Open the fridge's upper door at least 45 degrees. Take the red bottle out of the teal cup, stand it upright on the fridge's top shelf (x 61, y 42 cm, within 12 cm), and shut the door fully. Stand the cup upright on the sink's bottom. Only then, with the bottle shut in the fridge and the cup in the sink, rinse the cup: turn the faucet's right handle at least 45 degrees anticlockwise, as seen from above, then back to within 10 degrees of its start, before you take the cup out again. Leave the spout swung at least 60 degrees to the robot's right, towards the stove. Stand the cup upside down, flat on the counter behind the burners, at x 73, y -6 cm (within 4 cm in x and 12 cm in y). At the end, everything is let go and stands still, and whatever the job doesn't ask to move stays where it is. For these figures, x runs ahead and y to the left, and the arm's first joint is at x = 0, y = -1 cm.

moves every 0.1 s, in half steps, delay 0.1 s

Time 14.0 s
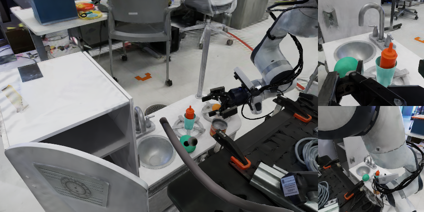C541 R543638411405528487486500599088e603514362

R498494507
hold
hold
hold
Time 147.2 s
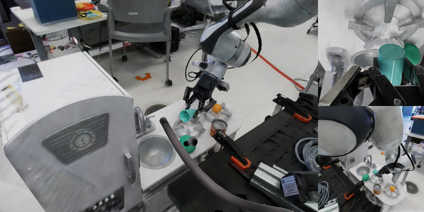C541 R531647410454576453572500430042e601516362

R499506502
R498506499
R500506498
R500502498
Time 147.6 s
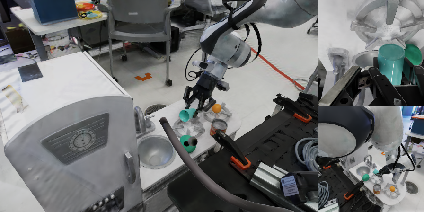C541 R531648410454576454571501430042e601517362

hold
hold
hold
hold
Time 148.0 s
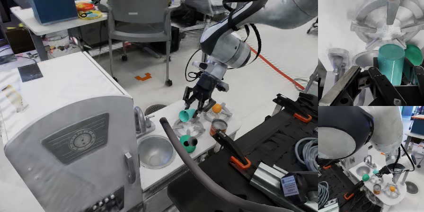C541 R531648410453575453571501430042e601518362

hold
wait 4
R499486502493526489490
R495474505487550479490
R492464508477572473490
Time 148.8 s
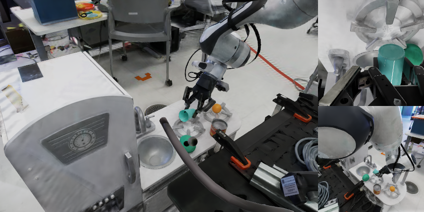C541 R530648411453576454568497427042e601517362

R491452504471584472490
R497452503461592476490
R505458503456598478490
R509466502448604482490
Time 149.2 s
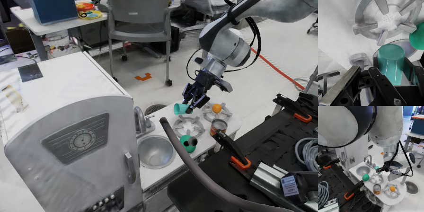C541 R525643414446575463532478408042e601511362

R511472502445606485490
R509476502439610488490
R505476503438612490490
R501476504435614493490
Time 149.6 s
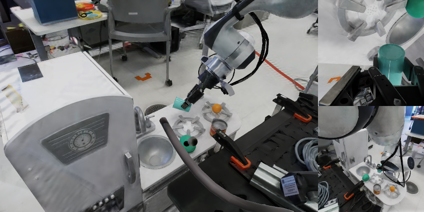C541 R524641417434570475481451415042e604507363

R499478504433614494490
R499480504429614497490
R499482506428612499490
R498484507425610504490
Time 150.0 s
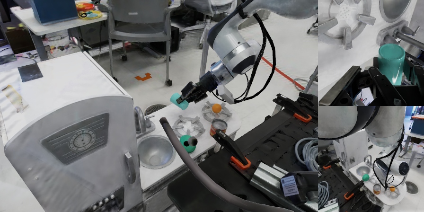C541 R521639420424565493443429459042e606505363

R498488509423610506490
R498496509420608511490
R496506509417606516490
R494514510417604524490
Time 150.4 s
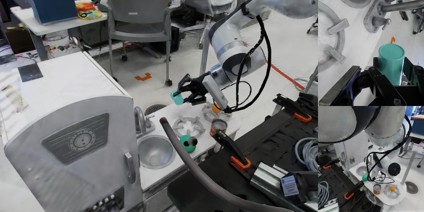C541 R518636423422562511441422522042e609506363

R494520516416604528490
R491526523417604532490
R490530527418604536490
R488534528421598538490e496564493
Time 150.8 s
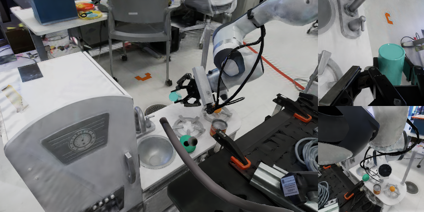C541 R514636426422557527478435573042e612511363

R488540526421594538490e480556493
R487546522427582538490
R478548522433574539490
R476560518442560543490e461566485
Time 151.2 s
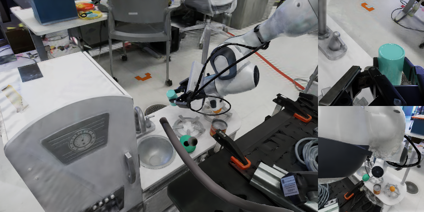C541 R513640431426554541526467591042e611520362

R475574516448550548490e456574478
R483582506463534534490
R491588498478518518490
R496574493487508505490
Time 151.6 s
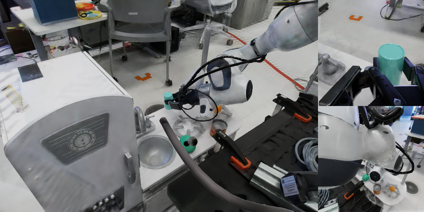C541 R509647435425547547551495586042e607529360

R499560494492504500490e443520485
R501548494493502498490e444506489
R501540494493502498490
R499524494493502498490
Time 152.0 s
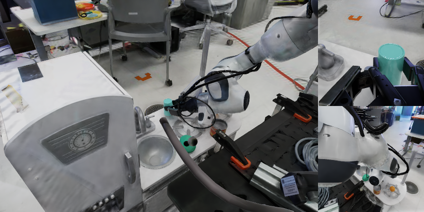C541 R509656435425546548553498585042e601534357

R501514496493502498490
R507512496493504498490
R511512493493504498490
R510514491493504498490
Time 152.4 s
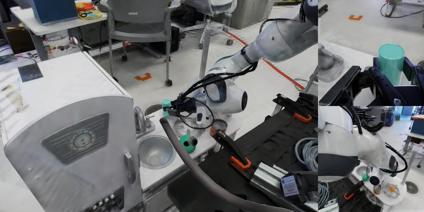C541 R508656435425546547553499585042e598535356

R509514487493502498490
R505512488495502497490
R502506491
R501502494
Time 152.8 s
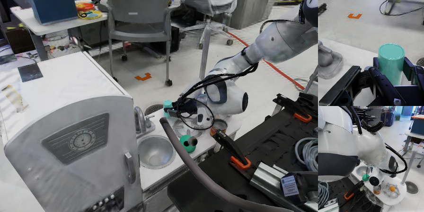C541 R509658435426547548554500584042e598535356

R501502494
R501502494
R502502493
R502502493500498498530
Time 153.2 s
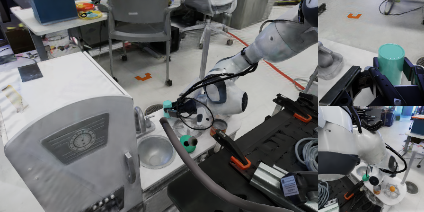C541 R509658435426547548554500584042e597534356

R502502493498498499530
R502502493498498499530
R500498498500500498523
R499494502500500500513
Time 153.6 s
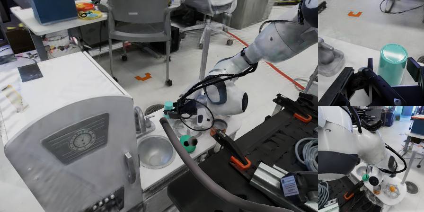C541 R509659434426548547554500584063e597534356

R499492504
R499492502
R499494502
hold
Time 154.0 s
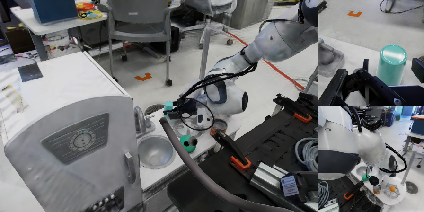C541 R509658434426549547554500584071e597534356

hold
hold
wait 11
R516486490
R532468480
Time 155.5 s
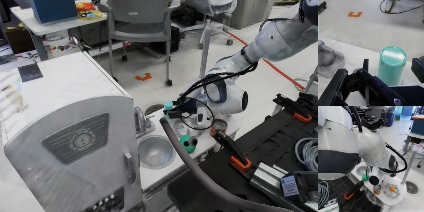C541 R509658434426548547554500584071e598533357

R541444465506484492500
R545422456513470485500e540372538
R529408448522444472500e506350532
R512404439527424460500
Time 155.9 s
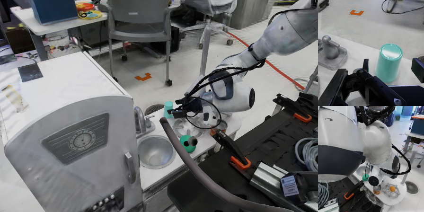C541 R514653431425550544549495587071e603526360

R495404437532410453500
R488408435532404447500
R486414435532404445500
R486420435532404445500
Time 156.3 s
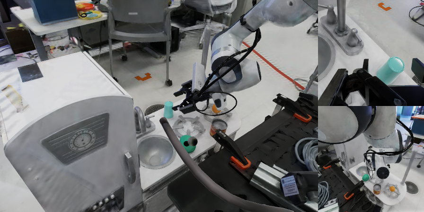C541 R514641424423560522506472596071e599507362

R484426436534404446500
R485432438537404448500
R479438437540404453500
R475442438539404458500
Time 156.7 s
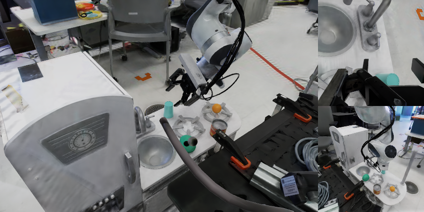C541 R510631416436577501453459579071e586491357

R468450438541402463494
R465456439542400469494
R456464439541398476491
R452470439542396478500
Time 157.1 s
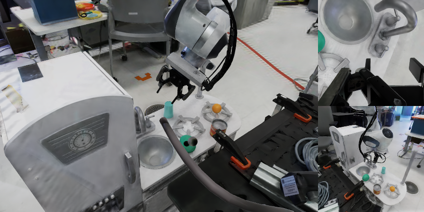C541 R504625408452588493417458537065e574482349

R449474442543394481491
R446478445543392481500
R442482448543396483492
R441486453544400485500
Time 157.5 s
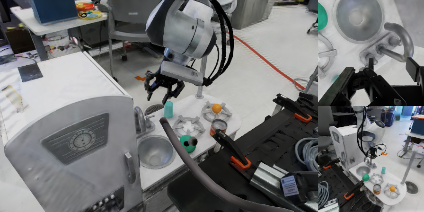C541 R496622400464593491409463483056e567479343

R445506462534424488500
R451526469524446490500
R463548484515468492500
R470568497511480495500
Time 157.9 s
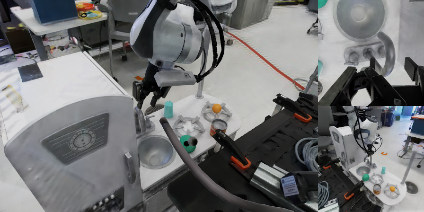C541 R487622392471595493420472447051e560479338

R471578509507486496500
R469582516508490498500
R470572522508484500500
R473560523510476500500
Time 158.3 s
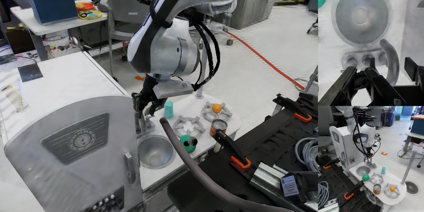C541 R487631390473596493422474444051e558485338

R487540532517456502500
R502524541521440503500
R510512551522428505500
R513506554522424507500e544526545
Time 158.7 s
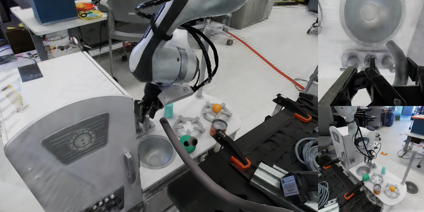C541 R488637393474596495434478428051e558491340

R506504560522422507500
R501506562522420507500
R490508562522418507500
R482510560522416505500
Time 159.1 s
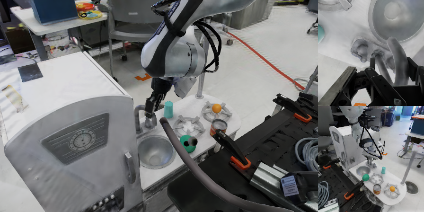C541 R493636401473596495466486407051e565492346

R471510558522416505500
R465512560522418505500
R468512545515440504500
R472514529511464502500
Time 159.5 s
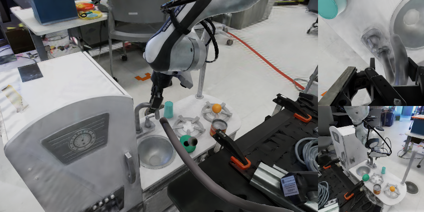C541 R492636409473596495504496400051e569496349

R485498514504480501500
R494480501502486500500
R503450497502490500500
R514426497501492498500
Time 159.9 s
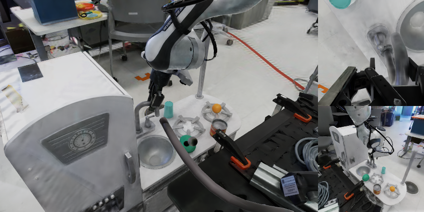C541 R491636411472596495513499401051e570497350

R529396491501492498510
R539376484501492498510
R553366471499492496533
R564362458499492496526
